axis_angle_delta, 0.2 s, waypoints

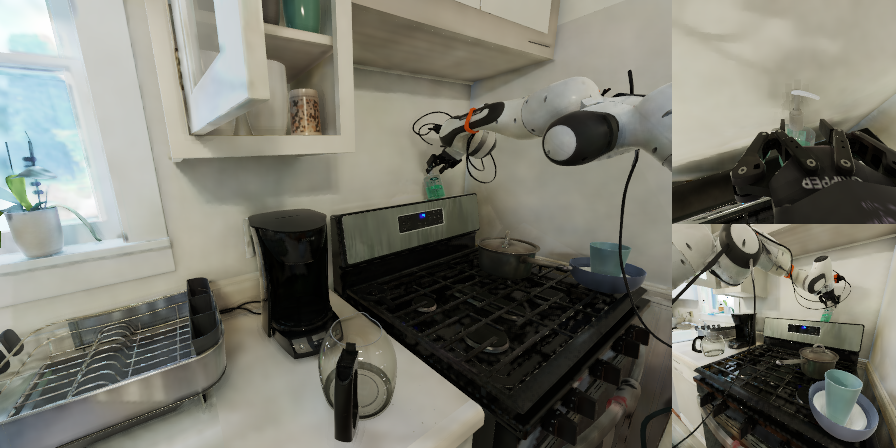R 886 -306 393, 78 -13 -61, -23 -97 -8, 62. Camera 50 669 453, 85 -48 -22, -50 -87 -4

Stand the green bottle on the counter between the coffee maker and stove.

position: 1.2 0.6 -0.2; rotation: -0.67 -0.52 0.54 1.1; gripper: 2.2
